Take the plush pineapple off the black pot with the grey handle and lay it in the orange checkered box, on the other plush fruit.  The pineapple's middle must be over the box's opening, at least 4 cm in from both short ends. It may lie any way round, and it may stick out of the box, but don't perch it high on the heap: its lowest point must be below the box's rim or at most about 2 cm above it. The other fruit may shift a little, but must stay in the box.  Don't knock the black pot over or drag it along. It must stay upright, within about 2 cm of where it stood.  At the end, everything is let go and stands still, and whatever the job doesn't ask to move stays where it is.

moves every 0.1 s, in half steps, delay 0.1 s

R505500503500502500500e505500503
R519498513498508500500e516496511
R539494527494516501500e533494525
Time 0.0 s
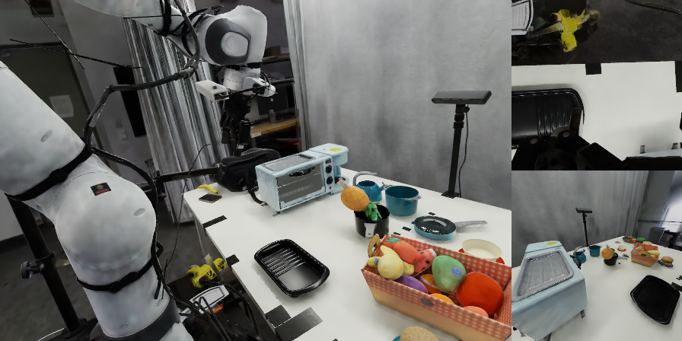C517 R477541430464592513460472587087e425452333

R567492545492528501500e556492543
R596492562488540500500e582490562
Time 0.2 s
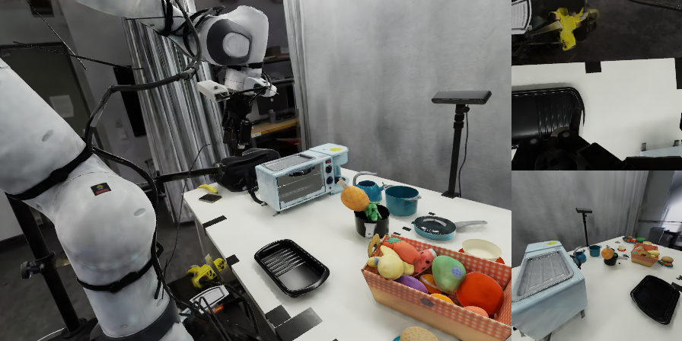C517 R479541431464592514463472588087e426452334

R626498577482550501500e604494581
R650510587478558502500e623500600
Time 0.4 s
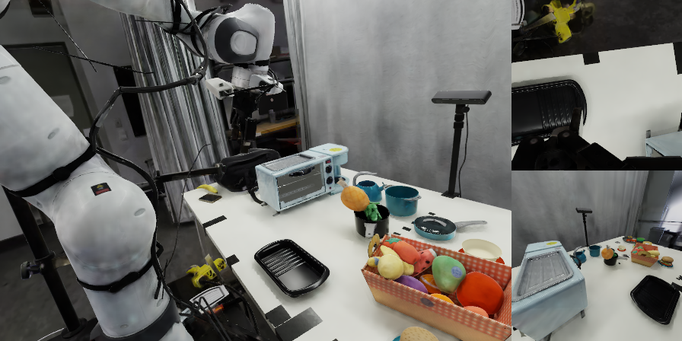C517 R485540435466593516472474592087e430451337

R669524596476564500500e637512616
R686542599473570499500e645526629
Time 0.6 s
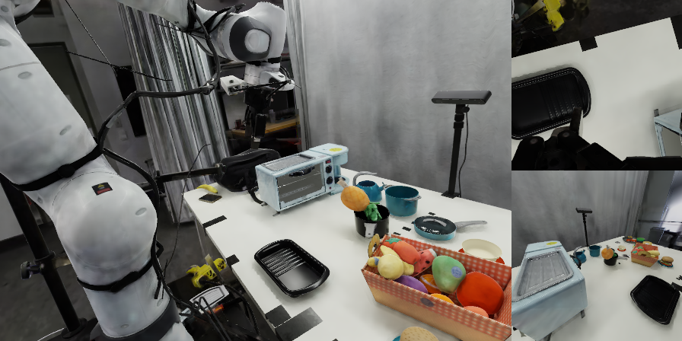C517 R495540440468593517485478596087e438451343

R698560599471574497500e648542636
R706576595469578495500e647560640
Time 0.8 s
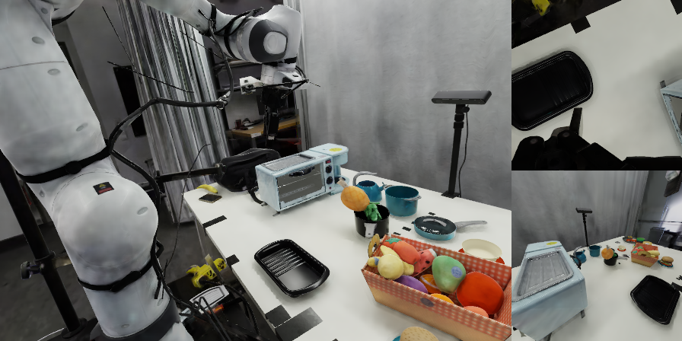C517 R508543445472594517502483599087e447452350

R709590589468580491500e641578641
R707600581467580488500e633592639
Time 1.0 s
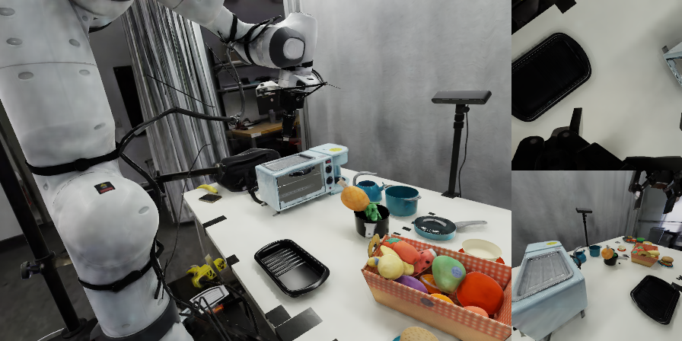C517 R522549451476596516521490597087e456455359

R700608572469576483500e619604633
R688610562470572481500e606614625
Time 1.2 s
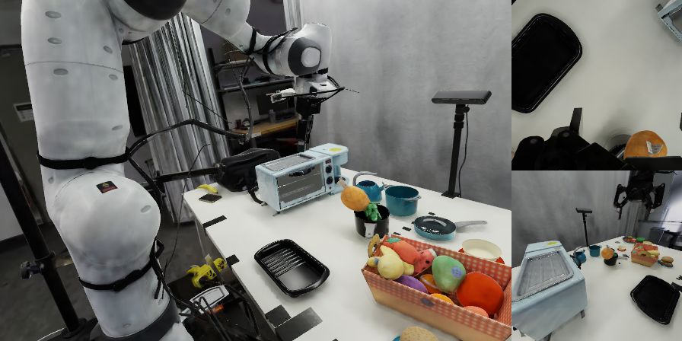C517 R536557455481597513540496592087e465461367

R672608555474568478500e591618614
R655600548476562478500e577616600
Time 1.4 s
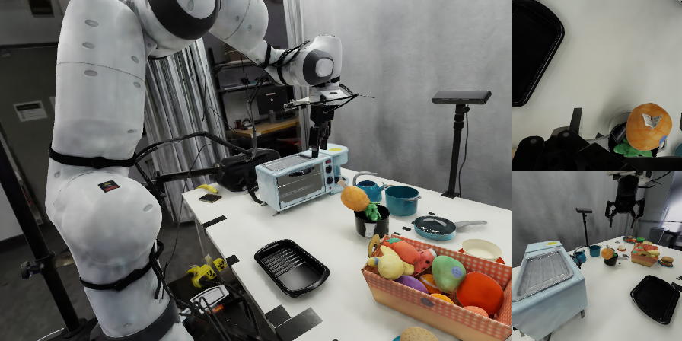C517 R549565459487599509555500583087e472467375

R633588541480554477500e564610586
R610574535482544479500e549600570
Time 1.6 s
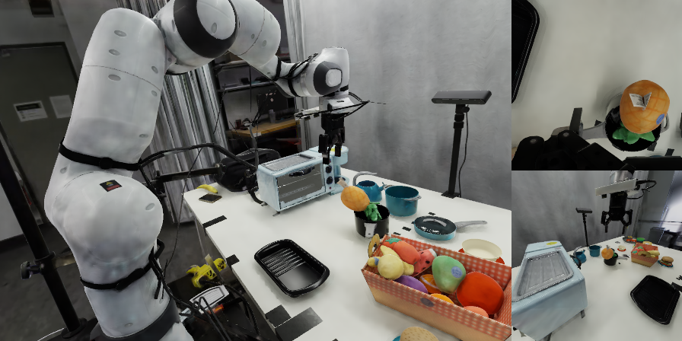C517 R559573461493600504567502574087e477475382

R588556529487534482500e537582556
R563534523491524485500e525562540
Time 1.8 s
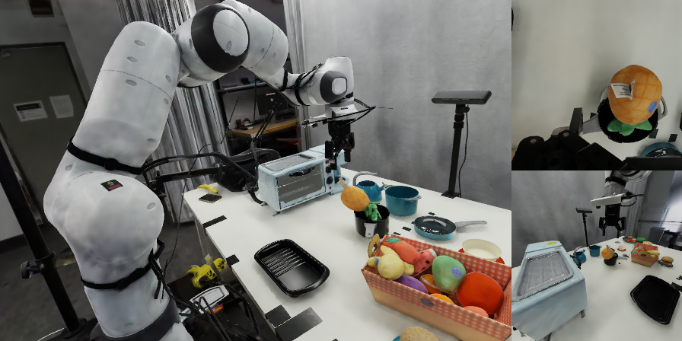C517 R566580462497600501575502566087e481481386

R544514517494514489500e515540526
R528498511497508492500
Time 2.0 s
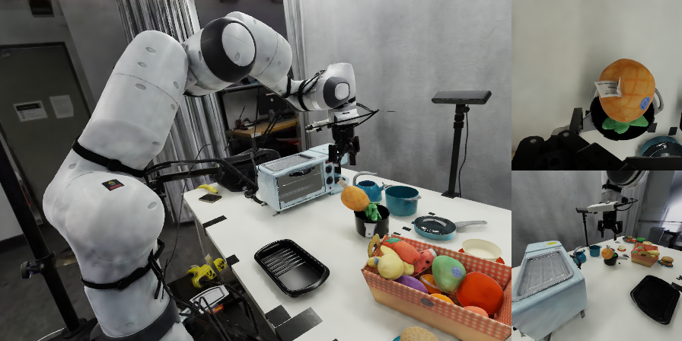C517 R569583464500600499578501562087e483485389

R520492509497506494500
R515490505497506496500
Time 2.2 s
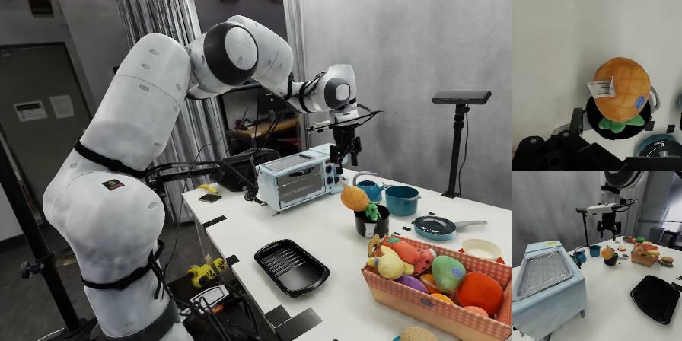C517 R571584464501600499579500562087e483486390

R511494504497504496500
R509496503495504497500
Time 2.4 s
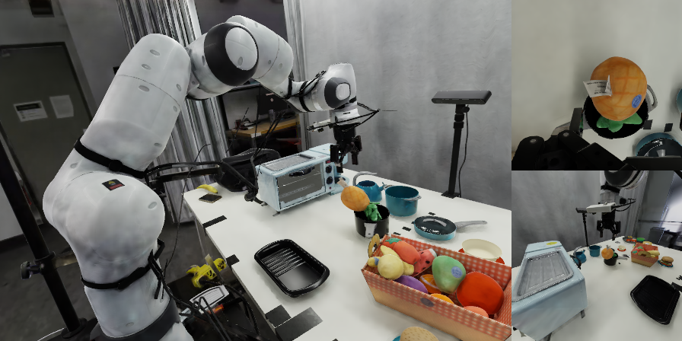C517 R571583465501600499579499561087e483486390

R506498501
hold
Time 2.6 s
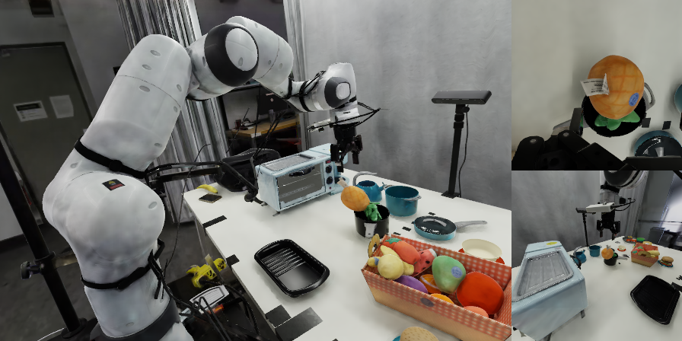C517 R572583465503600499580499560087e483487390

hold
hold
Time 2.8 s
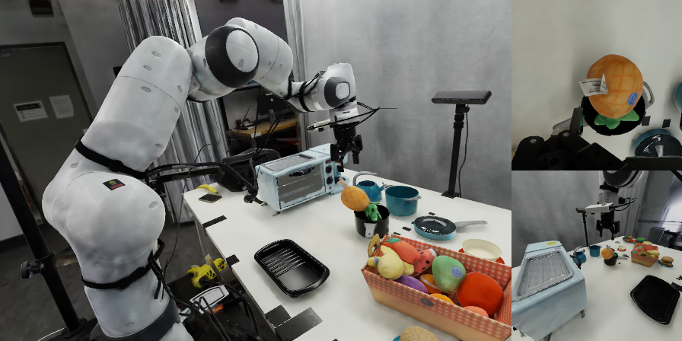C517 R572583465503600498580499560087e483487391

hold
hold
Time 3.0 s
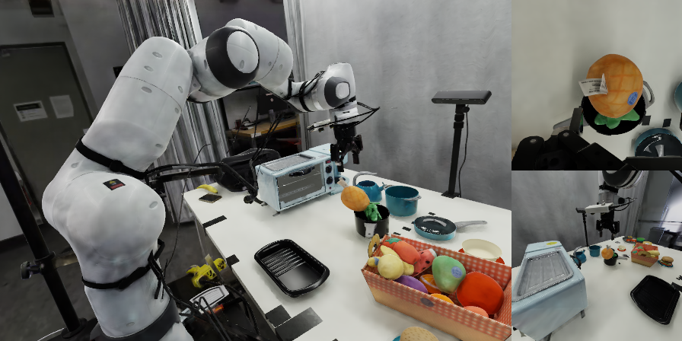C517 R573583465503600497580499560087e483488391

hold
hold
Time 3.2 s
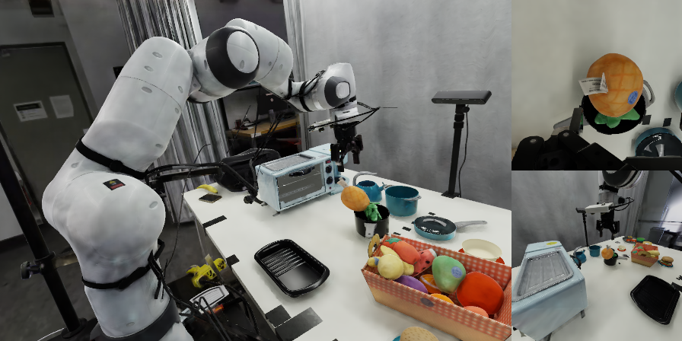C517 R573583465503600497580500560087e483488391

hold
R501528492502492502500
R504556487502484502500
R505584485502480502500
R509604484504480501500
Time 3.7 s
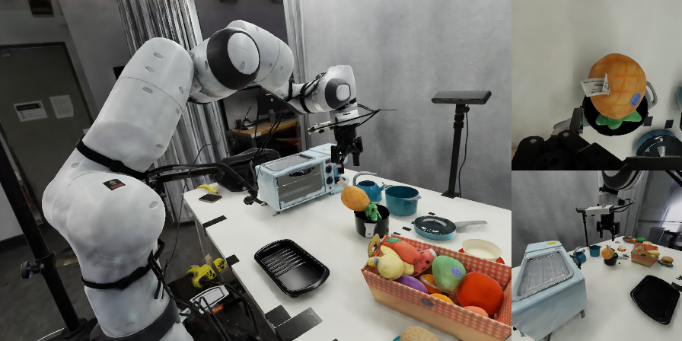C517 R573586464502600496579501561087e484489391

R508582488504484501500
R505576495506488501500
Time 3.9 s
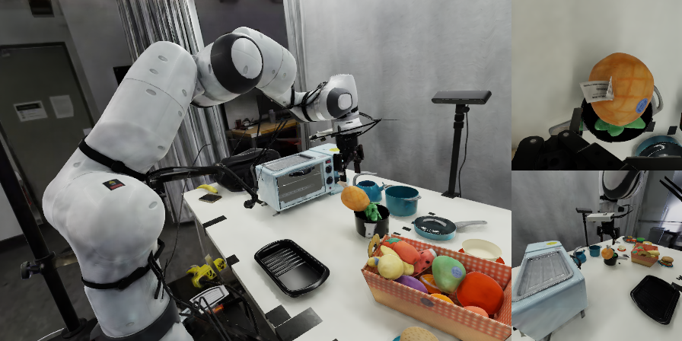C517 R573593463502600495577501564087e485491392

R502562502508490501500
R501556504508492501500
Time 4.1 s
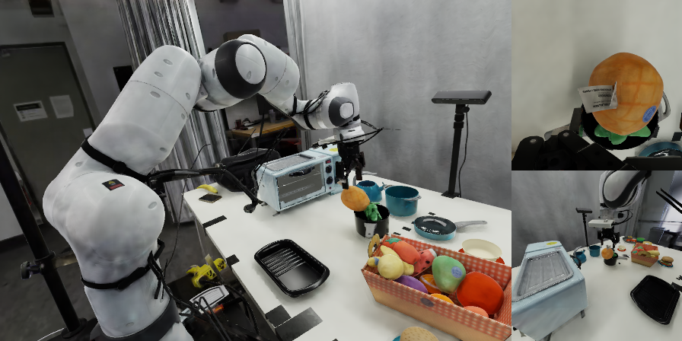C517 R574599462502600495576502565087e486493393

R499542504508494501500
R499538504508494501500
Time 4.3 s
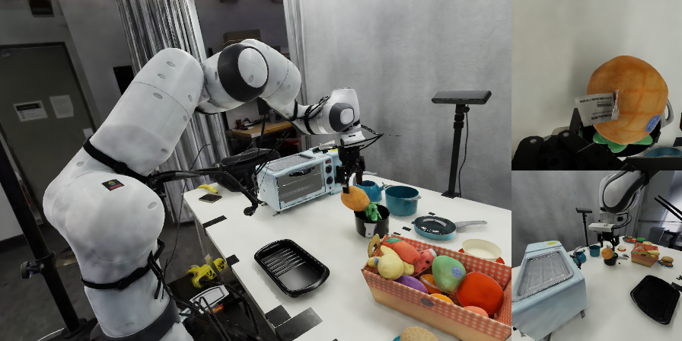C517 R574603462503600495575501566087e487495393

R499534504508494501500
R499532504508494501500
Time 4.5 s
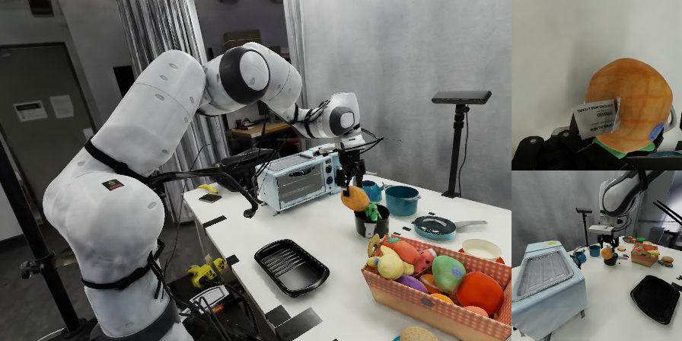C517 R574605462503600495575501566087e487496394

R498530502509494503500
R498526502509494503500
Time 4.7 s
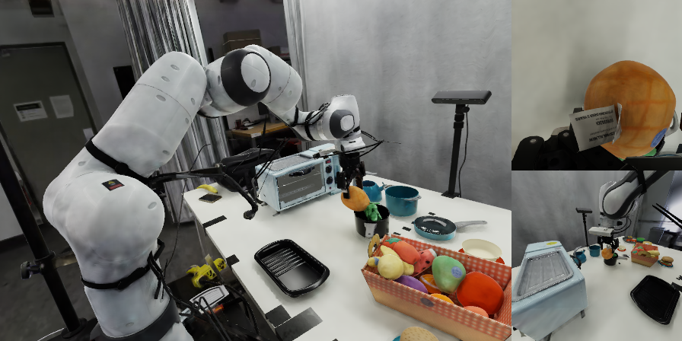C517 R574607462503600495575501566087e487497394

R498520502509494503500
R499518504508496501500
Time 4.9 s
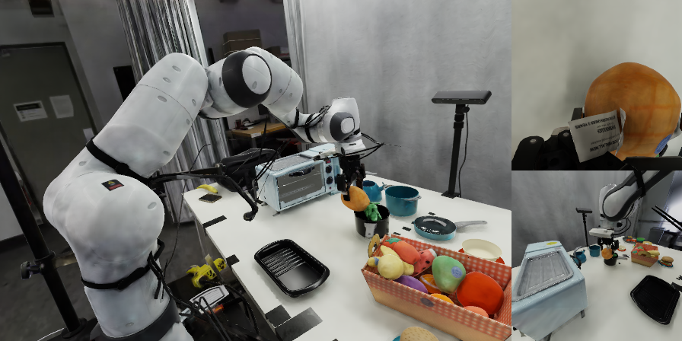C517 R574609462503600495575501566087e488498394

R499520506508496501500
R497522507508496501500
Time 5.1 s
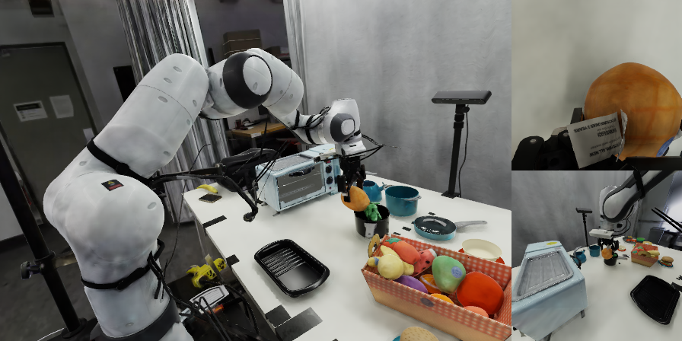C517 R574610462503600495575501566087e488498395

R497518507509496503500
R497512507509496503500
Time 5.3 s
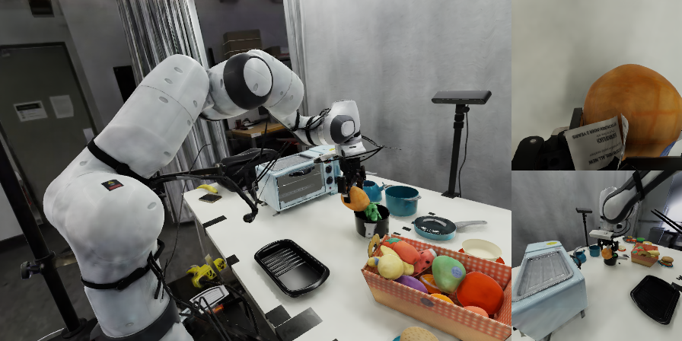C517 R574611462503600495575501566087e488499395

R499506506509496503500
R499504506509496503500
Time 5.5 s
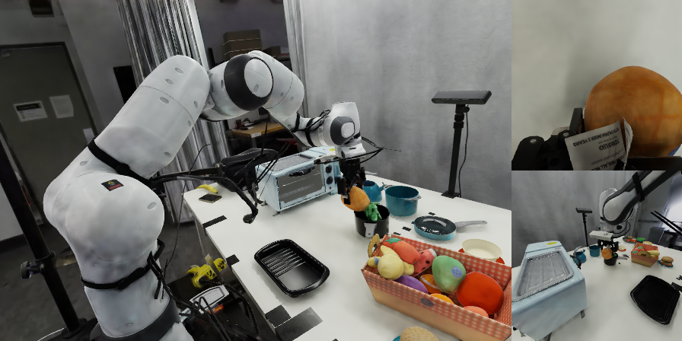C517 R574612462503600495575501566087e488499395

R499502508509496503500
R499502504508496501500
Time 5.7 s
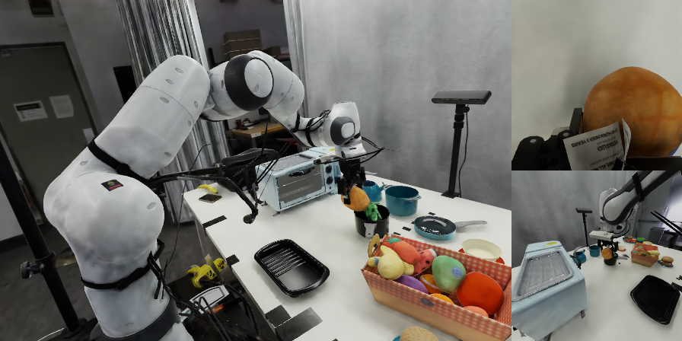C517 R574612462503600495575501566087e488499395

R496502503506498501500
R494502499
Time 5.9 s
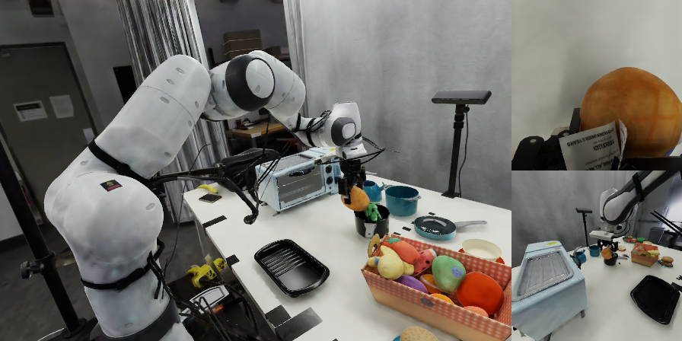C517 R575613463503600497574499567087e489499394

R492498499
R494496499
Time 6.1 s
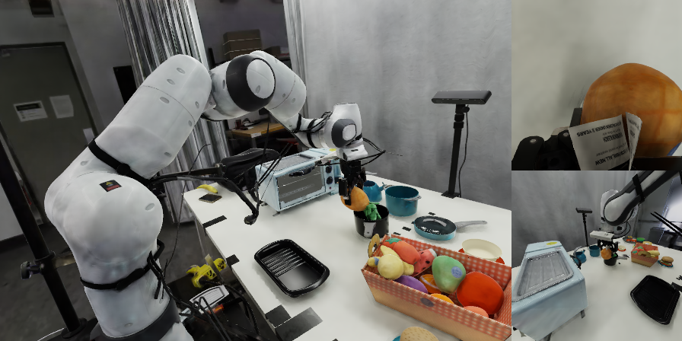C517 R575613463503600498574499567087e489499394

R496494499
R495492497
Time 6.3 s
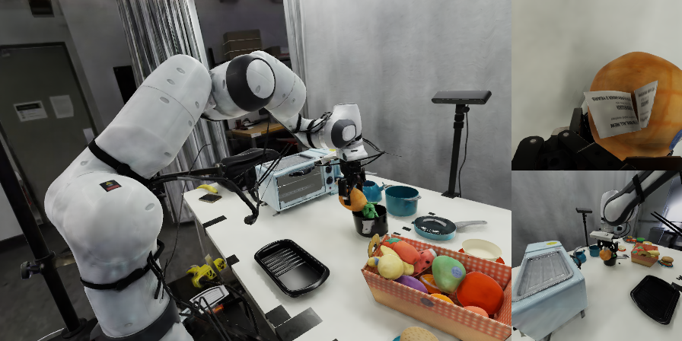C517 R574613463503600499574499567087e489499394

R497494496
R498496498
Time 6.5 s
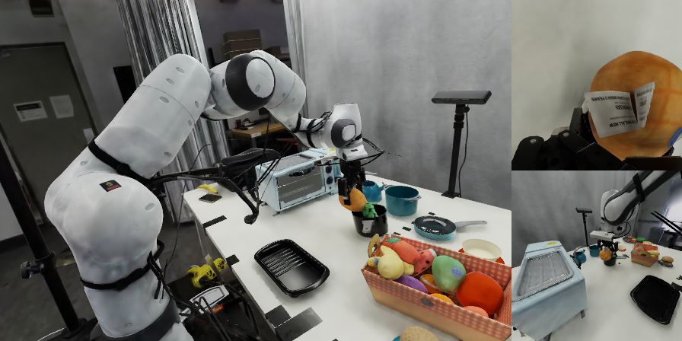C517 R574613463503600499574499567087e489499394

hold
hold
